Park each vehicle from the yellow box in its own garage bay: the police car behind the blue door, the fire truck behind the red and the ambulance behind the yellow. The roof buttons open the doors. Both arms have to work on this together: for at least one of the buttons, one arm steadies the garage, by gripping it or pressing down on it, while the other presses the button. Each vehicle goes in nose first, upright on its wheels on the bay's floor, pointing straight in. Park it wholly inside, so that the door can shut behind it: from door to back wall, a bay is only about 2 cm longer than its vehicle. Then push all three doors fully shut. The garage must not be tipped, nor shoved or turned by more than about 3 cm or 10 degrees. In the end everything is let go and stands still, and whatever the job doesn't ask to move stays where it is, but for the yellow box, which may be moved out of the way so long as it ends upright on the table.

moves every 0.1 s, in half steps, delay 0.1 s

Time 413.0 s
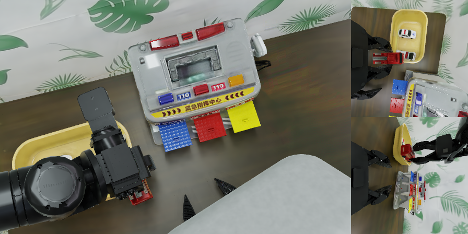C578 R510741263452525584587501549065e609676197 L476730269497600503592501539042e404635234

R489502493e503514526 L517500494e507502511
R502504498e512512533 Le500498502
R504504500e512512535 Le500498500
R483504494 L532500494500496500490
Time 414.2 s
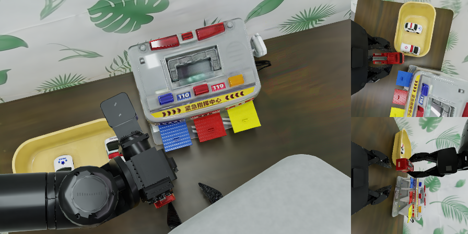C578 R503741261451525584586502550065e607682207 L486730267497600503590501544042e410639243

R496506496 L534512502500496500490
R502504498 L551522504
R506504499 L537518504e535500540
R506504499 L521522506e526490531
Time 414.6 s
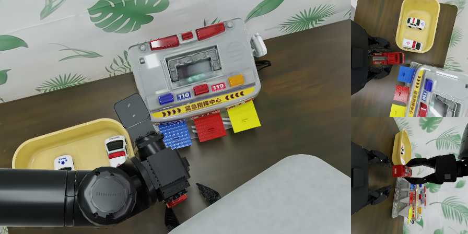C578 R502741261451525583586502551065e607683208 L493732267497600503589501545042e415642247

R506504499 L509528511
R506504499 L509530507
R504504500 L508522503
L504520502
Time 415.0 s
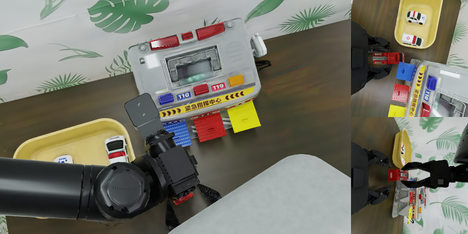C578 R502741261451525583586501550065e607683209 L496737269497600503589501545042e419642252

L502518502e510492513
L500518500e510490513
L498514502
L498514502
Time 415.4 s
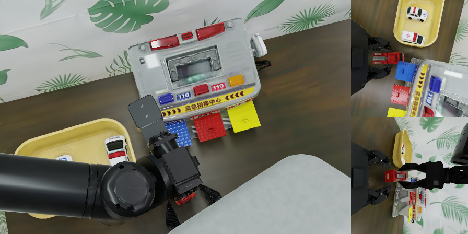C578 R502741261451525584586501550065e607683209 L497740269497600503589501545042e421642254

L500514502
L500514502
L500508500
hold
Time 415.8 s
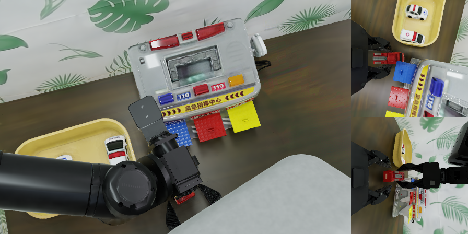C578 R502742261451525584586501550065e607683209 L497742269497600503589501545042e422643254

hold
hold
hold
R500500500500500500465
R500500500500500500465
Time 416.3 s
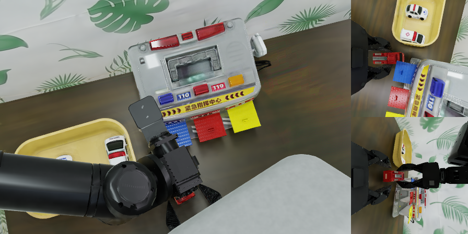C578 R502742261451525584586501550062e607683209 L497743269497600503589501545042e422643254

R500500500500500500472
R502500502500500500488
R502500502500502500490
R502500502500502500490
R502500502500500500490
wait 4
L498502498500498500514
